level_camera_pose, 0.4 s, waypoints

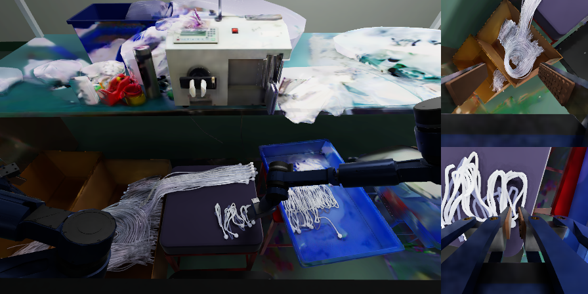R 139 850 392, -7 97 24, 96 0 26, 10. L -525 505 305, 0 95 30, 74 20 -64, 75. Base. Camera 651, 0 73 69, 100 0 0
R535712348493597524596500526010 L369626326500595530574520436075 B500500500

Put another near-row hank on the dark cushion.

R535713348493597524596500526022
